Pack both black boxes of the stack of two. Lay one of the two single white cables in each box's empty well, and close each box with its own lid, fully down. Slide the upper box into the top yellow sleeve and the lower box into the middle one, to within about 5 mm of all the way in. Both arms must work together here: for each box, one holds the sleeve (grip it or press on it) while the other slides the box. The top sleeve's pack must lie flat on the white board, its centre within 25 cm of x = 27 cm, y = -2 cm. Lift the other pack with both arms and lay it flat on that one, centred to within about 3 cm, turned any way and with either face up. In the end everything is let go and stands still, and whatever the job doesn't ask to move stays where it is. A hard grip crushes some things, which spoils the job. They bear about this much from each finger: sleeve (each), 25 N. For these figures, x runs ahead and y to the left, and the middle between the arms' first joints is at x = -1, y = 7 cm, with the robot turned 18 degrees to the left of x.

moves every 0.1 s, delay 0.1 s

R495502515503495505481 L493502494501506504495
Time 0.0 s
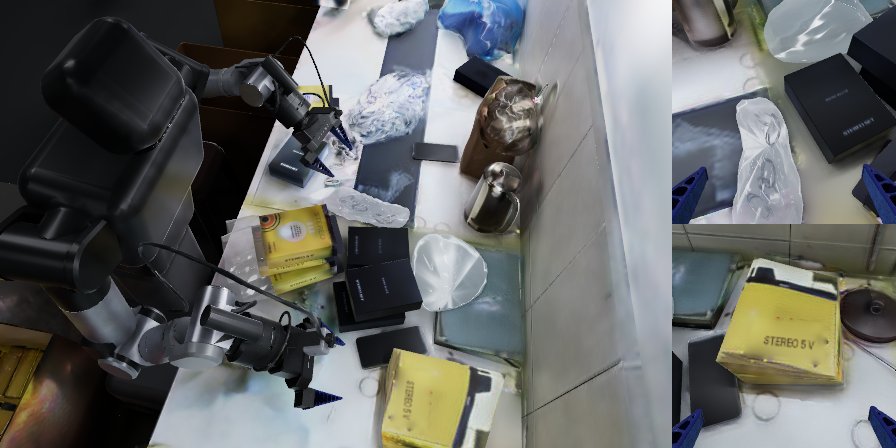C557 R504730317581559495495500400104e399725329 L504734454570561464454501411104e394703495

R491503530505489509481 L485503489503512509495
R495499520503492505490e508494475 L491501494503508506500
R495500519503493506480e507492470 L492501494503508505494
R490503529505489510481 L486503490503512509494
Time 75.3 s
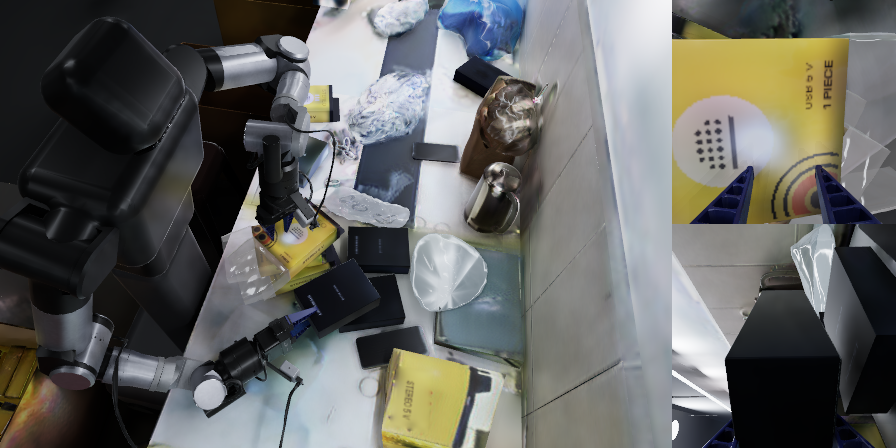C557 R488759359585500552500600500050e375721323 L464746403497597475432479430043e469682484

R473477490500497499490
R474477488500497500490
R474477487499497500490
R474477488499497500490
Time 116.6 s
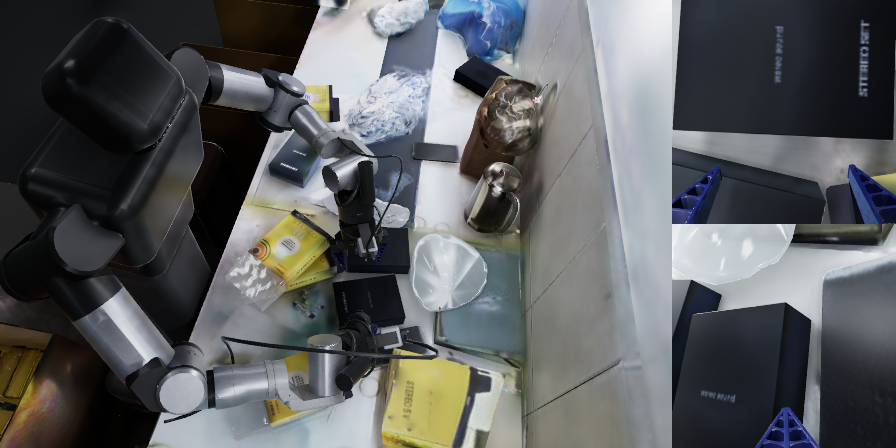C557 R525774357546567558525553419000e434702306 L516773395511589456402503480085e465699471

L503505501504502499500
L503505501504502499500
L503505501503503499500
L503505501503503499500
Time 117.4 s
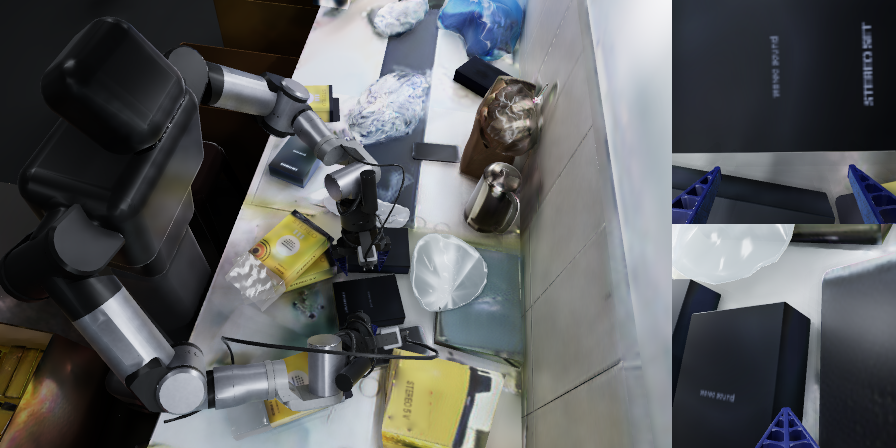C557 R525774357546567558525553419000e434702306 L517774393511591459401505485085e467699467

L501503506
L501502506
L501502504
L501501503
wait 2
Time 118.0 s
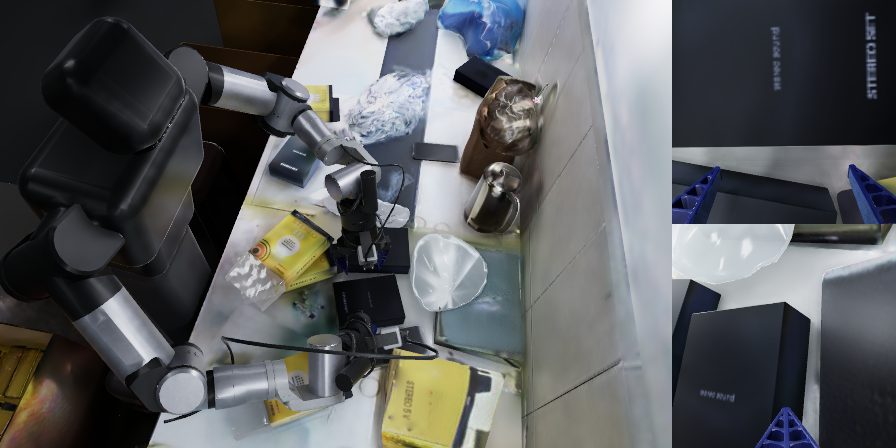C557 R525774357546567558525553419000e434703307 L517775394511591460401505485085e467699467

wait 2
R500508502 L500507499
R500514503 L500513498
R499515505 L499514497
R500510503 L499511498
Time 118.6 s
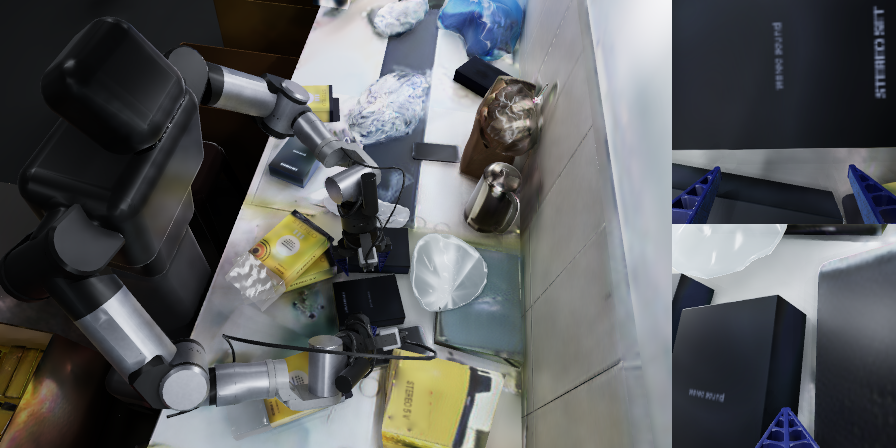C557 R524778357546567558525553419000e434703309 L518777394511591461401506485085e467700466

R500507504 L499508496
R500505505 L499506495
R500504506 L499504495
R500503505 L501502496
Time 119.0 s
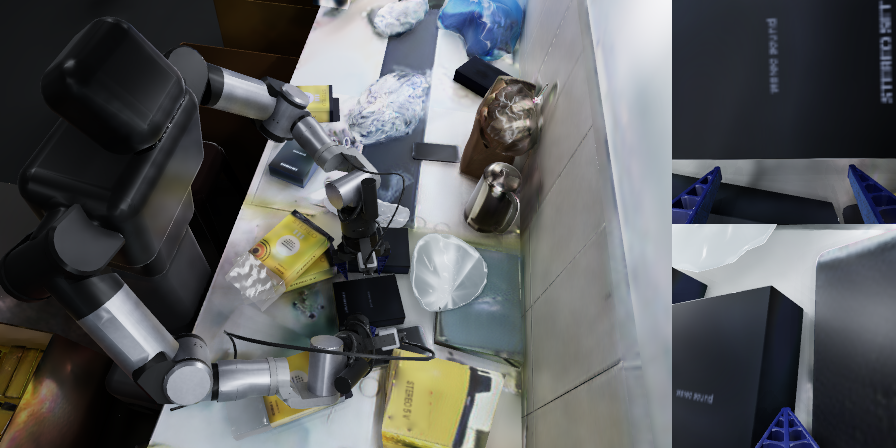C557 R524781359546567558525553419000e435704311 L517780393511591461401505485085e466701464

R499503504 L501502495
R499502505 L500501495
R499501506 L500500494
R499500506 L501500494
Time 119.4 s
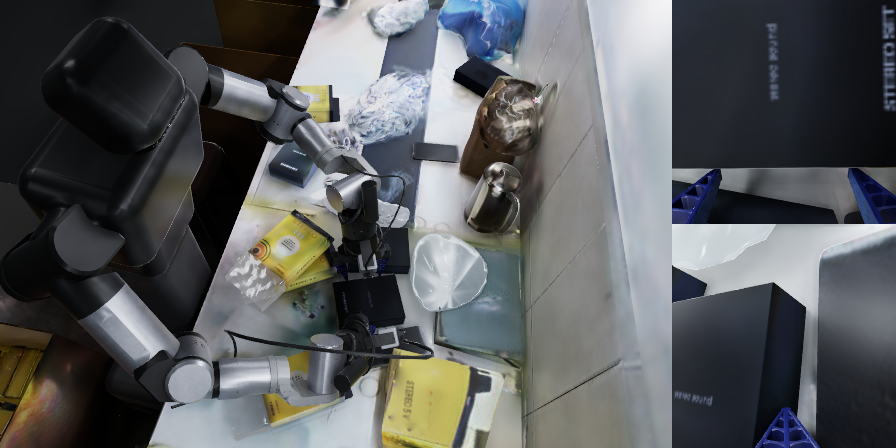C557 R524782360546567558525553419000e435705312 L518781391511591461401505485085e467701463

R499500504 L500500496
R499500504 L499499496
R499500504 L499499496
R499500504 L499499496
R499499504 L499499496
R499499504 L499499496
R499499503 L499499497
R499499503 L499499497
R499499503 L499499497
R499499503 L499499497
R499500503 L499499497
R499500503 L499499497
R499500503 L499499497
R499499503 L499499497
R499499503 L499499497
R499492503 L499492497
R499485503 L500485497
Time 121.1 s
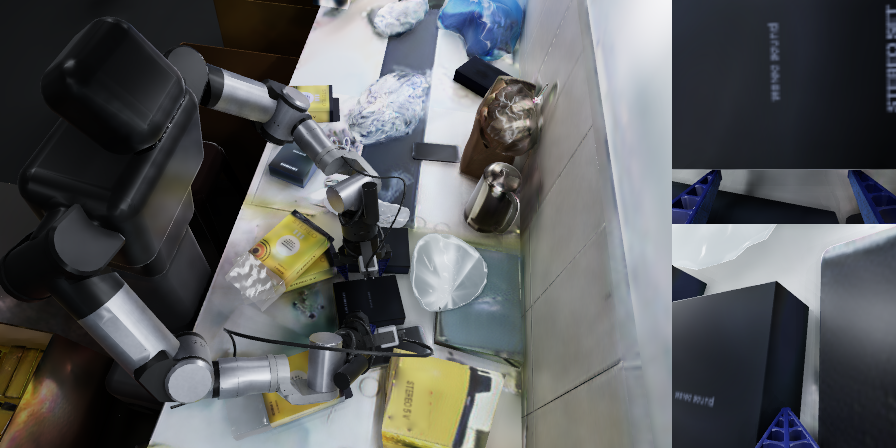C557 R524781360546567557524553419000e434704311 L518781391511592462401505485085e467700463

R500477503 L501476496
R501472502 L501470496
R501471502 L501468496
R500471502 L501468496
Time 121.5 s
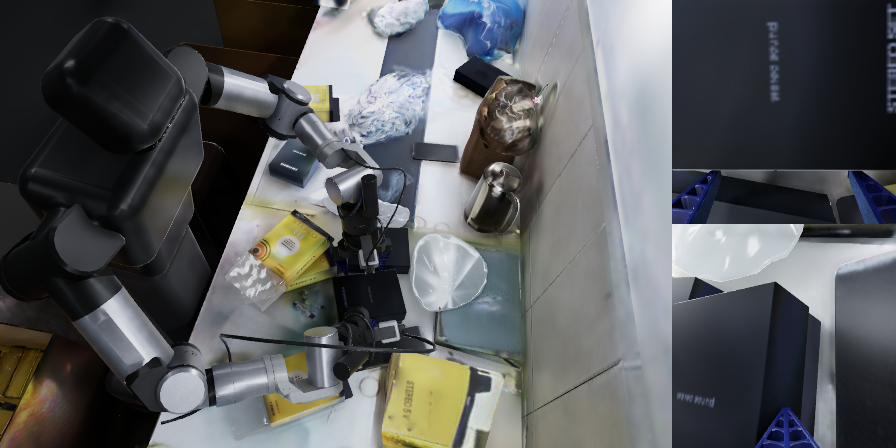C557 R524772360546567558524553419000e433702306 L517771391510592462401505485085e468698465

R501481502 L501480496
R501492503 L502491496
R500498503 L501497496
R500498503 L501497496
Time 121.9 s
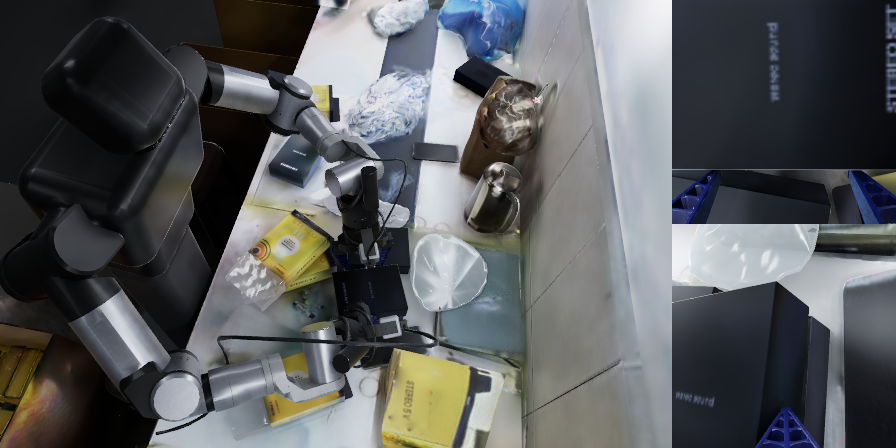C557 R524767360547567557525553419000e433701304 L518767391511592462401505485085e469696467

R500498503 L501497496
R500498502 L501497496
R500498502 L501497496
R500498503 L501497496
R500498503 L501497496
R500498502 L501497496
R500498502 L501497496
R500498503 L501497496
R500498503 L501497496
R502497516 L502496509
R504496529 L504495523
R506494537 L506495530
R505494535 L506496529
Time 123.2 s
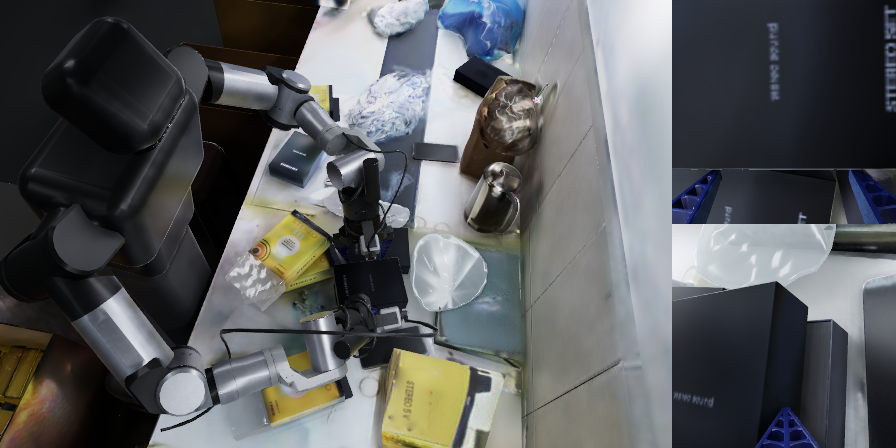C557 R525767369546568557524553418000e435701307 L519766400510592462401505485085e468695472

R505494535 L506495529
R505494536 L505495529
R505495535 L506496529
R505496535 L506496528
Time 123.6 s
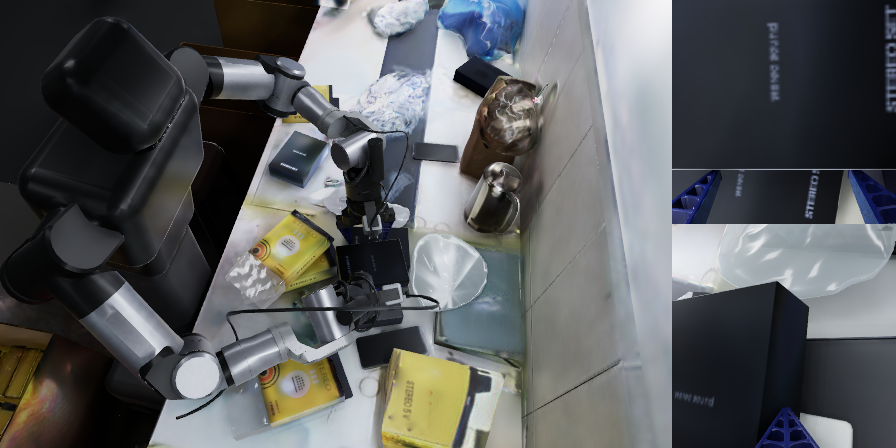C557 R526766382546568557524553418000e439702313 L520765413510592462401505486085e465692480

R506496535 L506497529
R506496535 L506497528
R504497522e505502515 L504498516
R503497519 L503498513
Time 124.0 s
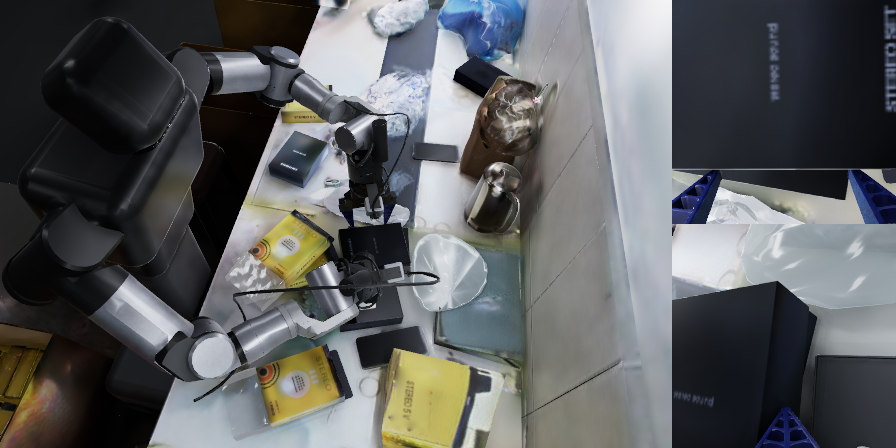C557 R528766393546568557525552418000e442702321 L522765424510592462401505485085e462690486

R503497521 L504497514
R503496523 L504498516
R503496516 L503497509
R503500512 L503500506
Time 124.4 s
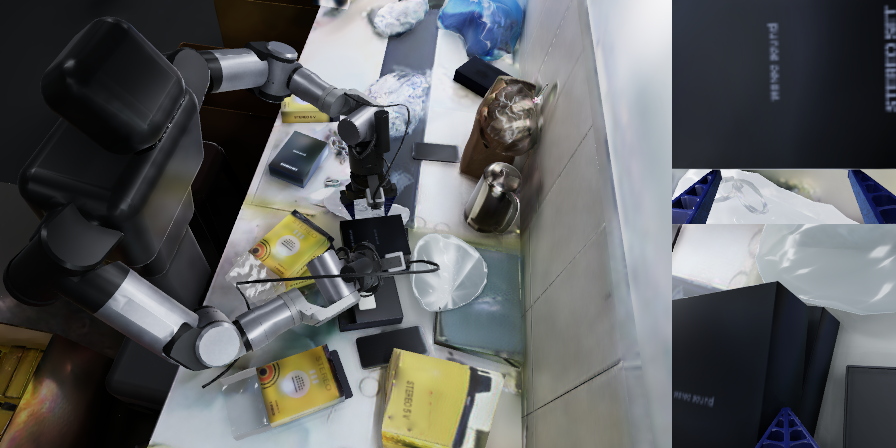C557 R529766399546568557525552418000e444702326 L522765430510592462401505485085e461689489

R503502511 L503503504
R502502510 L502503504
R501501509 L502502502
R501501506e505495500 L502502500
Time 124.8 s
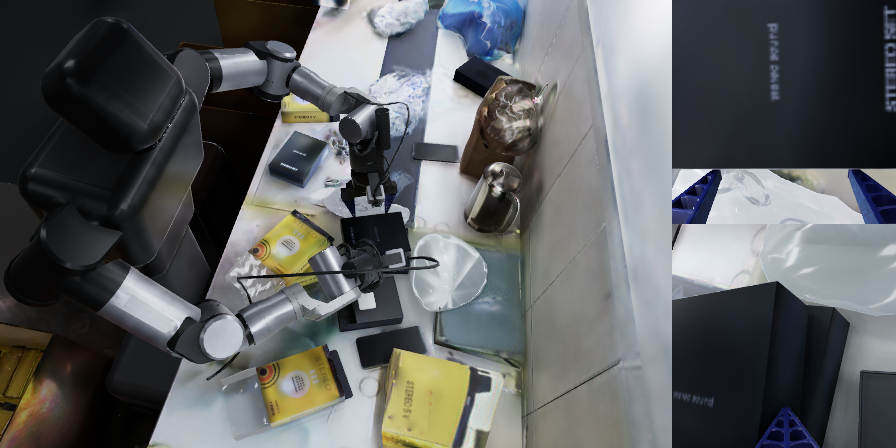C557 R529768402546568557524553418000e445702328 L523767433510592462401505485085e460689489

R501501504e505494499 L501503498
R501502502 L501503495
R501503502 L501503496
R501502504 L501503497
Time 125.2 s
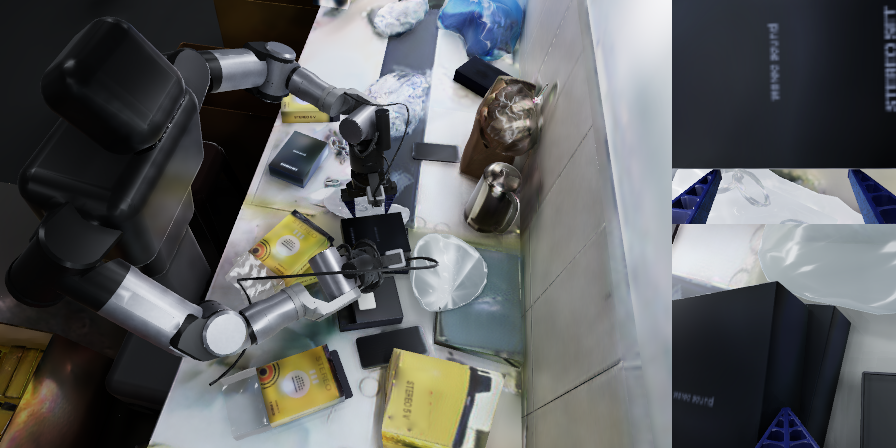C557 R529770402546568557525552418000e445701328 L523768433511592462401505485085e460690489

R500500504 L501502497
R500498503 L501500497
R500498503 L501499497
R500498503 L501499496
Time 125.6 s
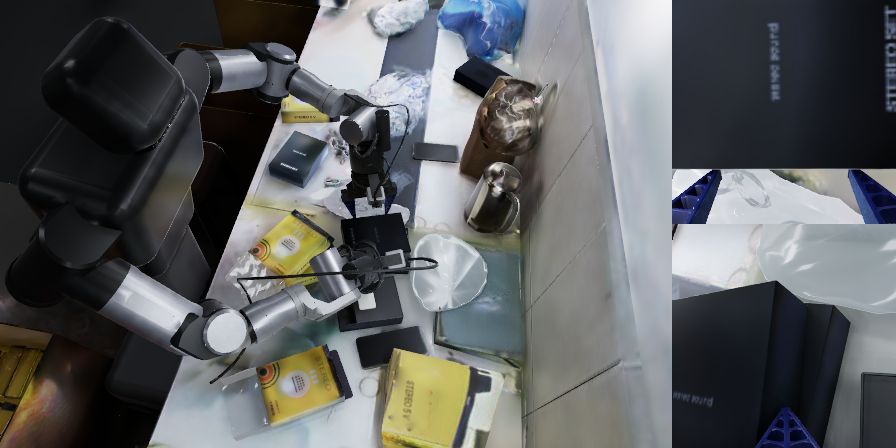C557 R529770402546568557525552418000e445701328 L523769433511592462401505485085e460690489

R500498503 L500499497
R500498503 L500499497
R500498503 L500499497
R500498503 L500499497
R500498503 L501499497
R500498503 L501499497
R500498503 L500499497
R500498503 L500498497
R500498503 L500498497
R501497495 L499497504
R502495488 L498496512
R494495478499507504514 L494498519501492502500
R486498469498514508506 L490502526503484505500
R480498470498514508500 L488503526504483505494
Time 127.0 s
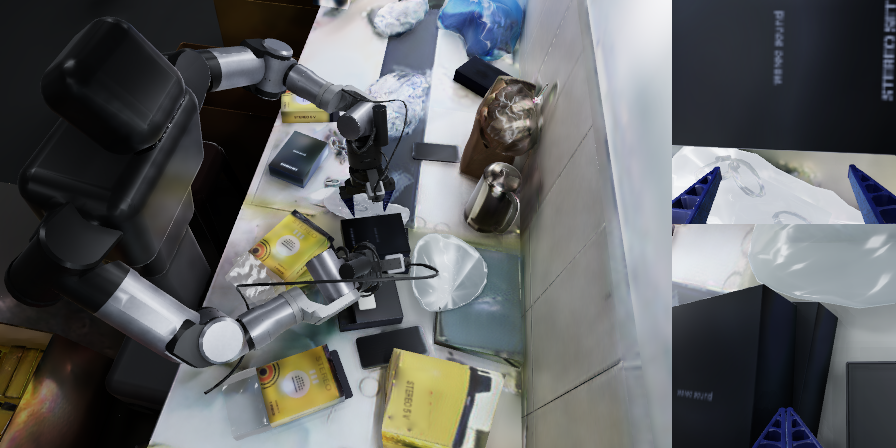C557 R526768396547570553513554417008e443701322 L521768438512592462403502474085e457689493

R479497471498514508500 L488503526505483505494
R480496470498514509505 L488503525505483505491
R481496470498514509505 L487503525505483505493
R482495469498515509505 L487503526504483505491
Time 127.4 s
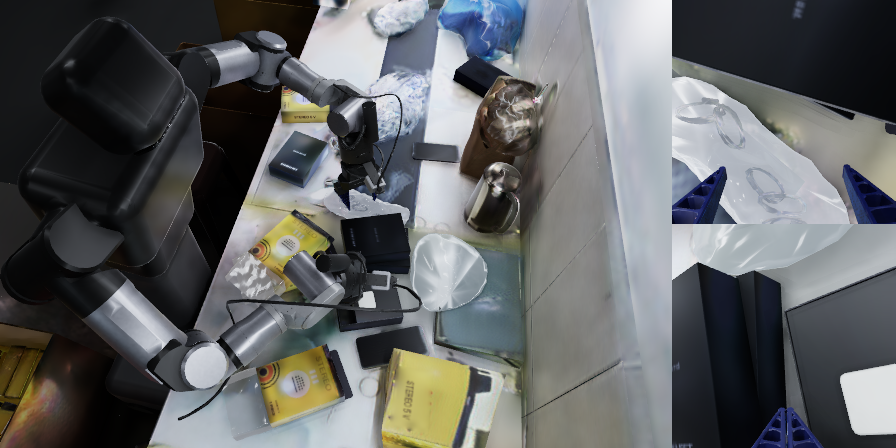C557 R518767387547577543492553415004e438702314 L517769445514594469412497453077e453687497

R481496470498515509500 L487503526504482505494
R482496469498515508500 L488503527505482505491
R481496469498515508500 L487502526505483505494
R481496469498515509500 L487502526505483505491
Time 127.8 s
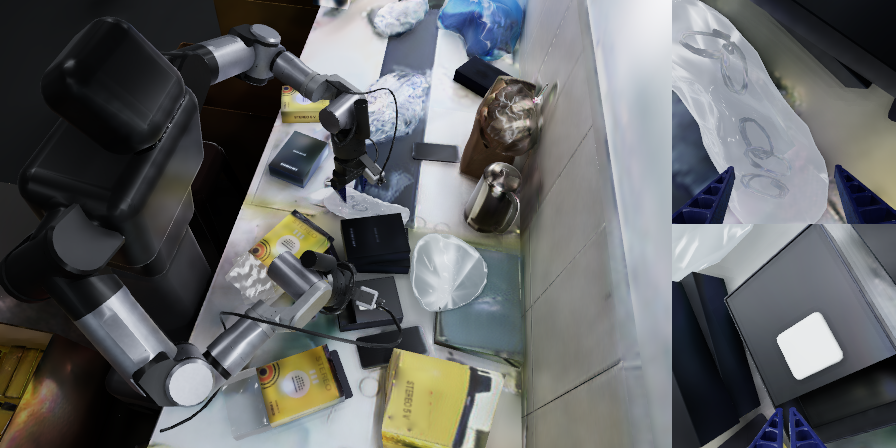C557 R509765376544584532467548419006e434703308 L511770453514596476428494431066e450685500

R482496469498515509500e489504492 L488503526505482505494
R482496468498515509505e489504493 L488503526505482505491
R481496469498516509505 L487502527505483505494
R482496469498516509505 L487502527505483505491
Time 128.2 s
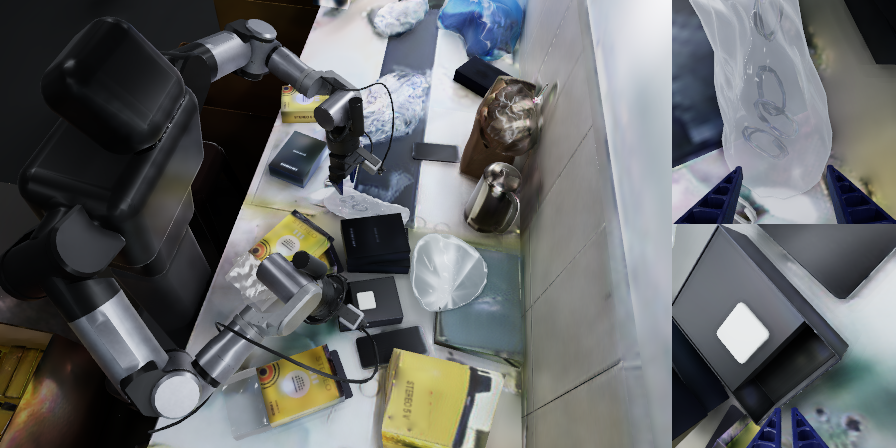C557 R500763363536591520441539429011e430703304 L506771462512598485451493413055e447683503

R481496469498515509500 L488502527505482505494
R481496468498515509500 L488502526504482505491
R481496469498516509500 L487502526504482505494
R481496469498516509500 L486502527505482506491
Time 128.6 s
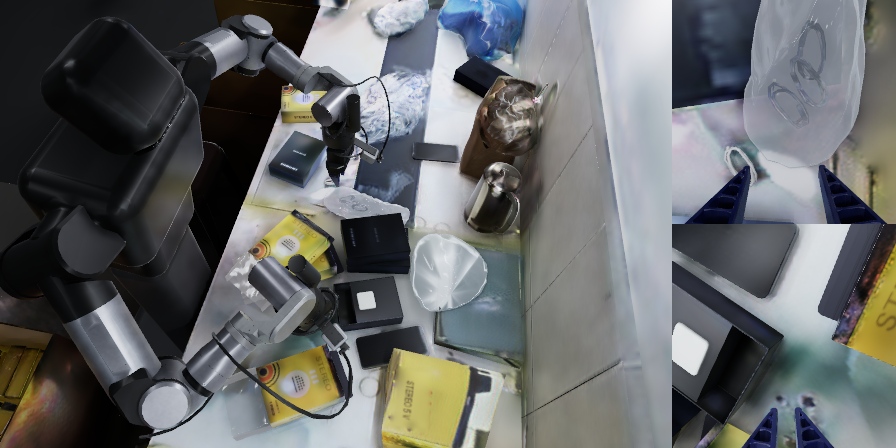C557 R491762353526596511422528443013e427702300 L501772470508599492476494403044e444681505

R481496469497515509500 L487502527505482506494
R481496468497515509505 L488501526505482505491
R481496469498516509505 L487501527505482505494
R489498479499510505500 L491501518503490504500e495502501
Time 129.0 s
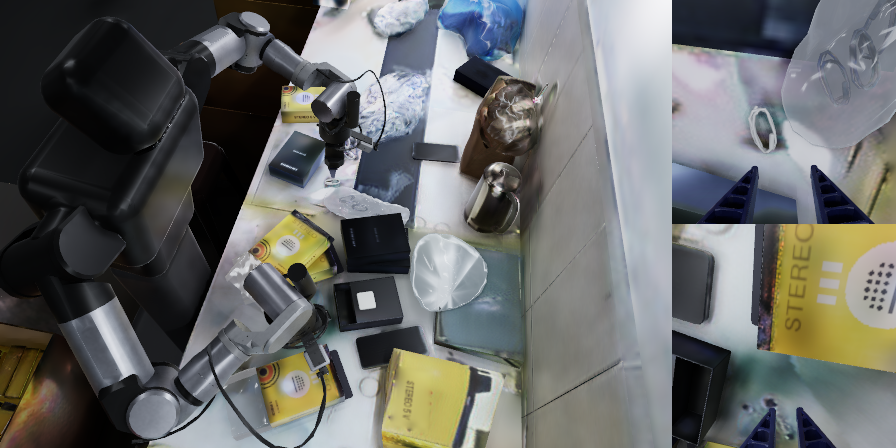C557 R483760343516599505411516458016e425701297 L496773478502600497499498400035e443681506

R491498482498508504500e499484484 L497500510502497502500e497504500
R488497480498510506500e500479481 L500500505
R490496477497509505500 L499500507
R496498486499505502500 L499500506
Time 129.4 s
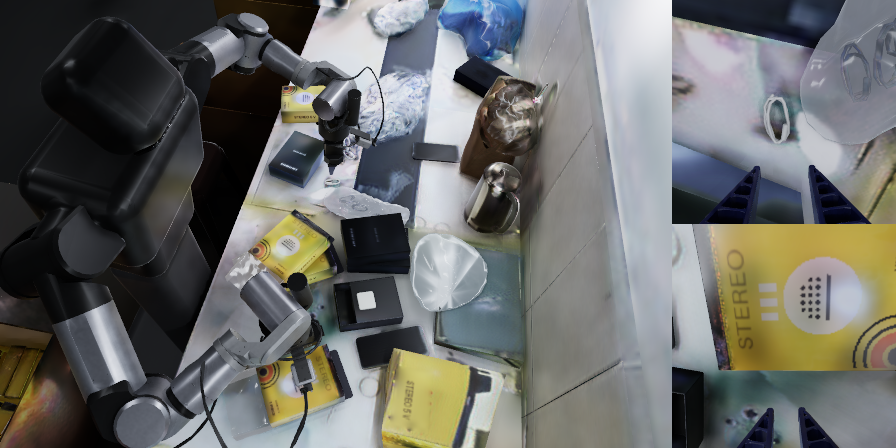C557 R477759336507600502404507471017e424696291 L495773480500600499504499400034e442681506

R496499487499505502500 L499500506
R495499487499506503500e500484488 L500499504
R495499486498506503500e501480487 L500499503
R498498487498504502500 L500499502
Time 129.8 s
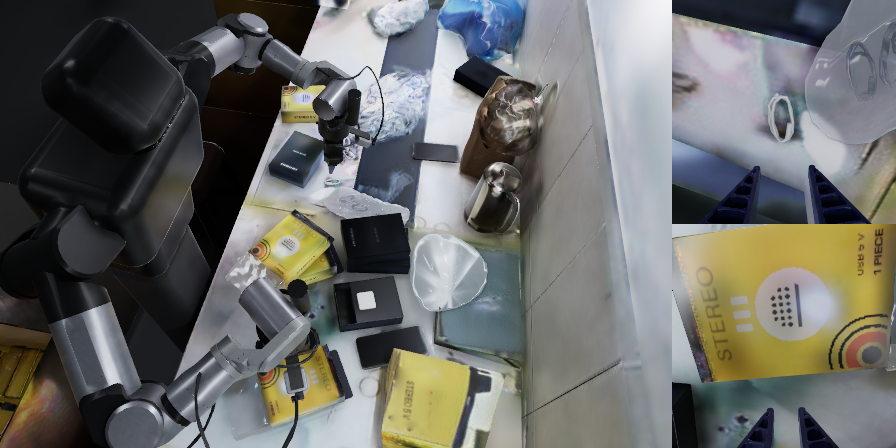C557 R475759333503600502403503478017e423693288 L495773481500600499505500400034e442681506

R498499491499504501500
R499499490499504501500
R498499490499503501500e501487492
R498499490498504501500e501484491
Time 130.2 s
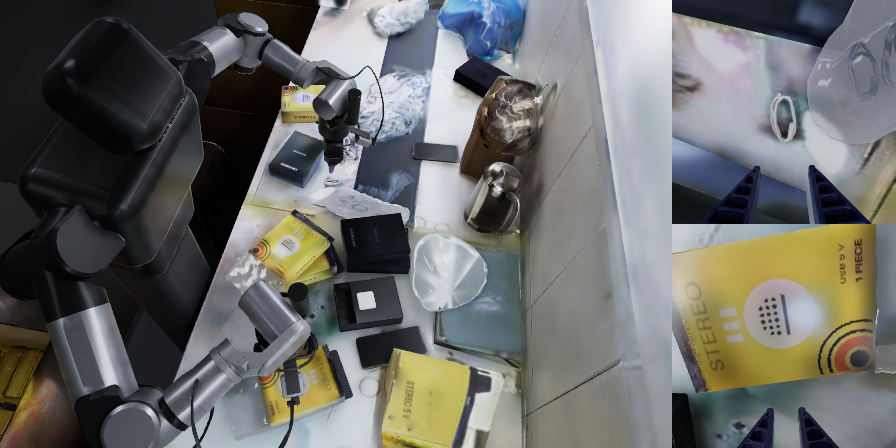C557 R473758331500600502402501481017e423690286 L495773481500600500505500400034e442681506

R500499490498503501500
R500499494
R502499493
R502499495
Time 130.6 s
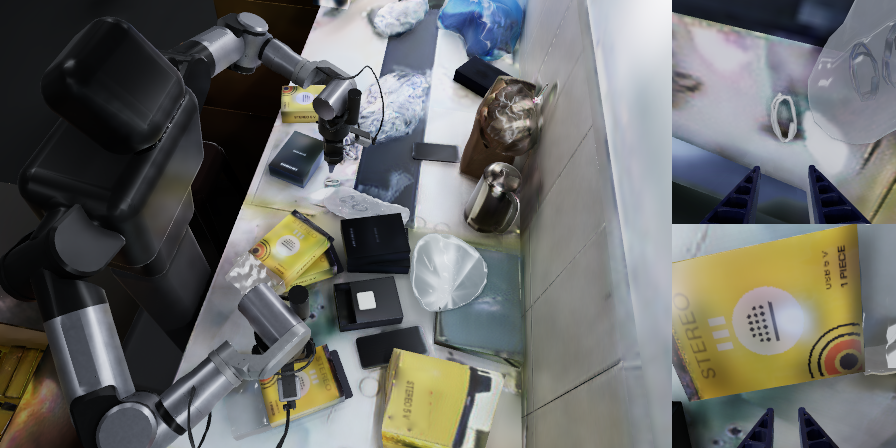C557 R472758330499600501401499483017e424687285 L495773481500600500505500400034e442681506

R502500495
R503500495
R503500495
R502499497
R501499498
hold
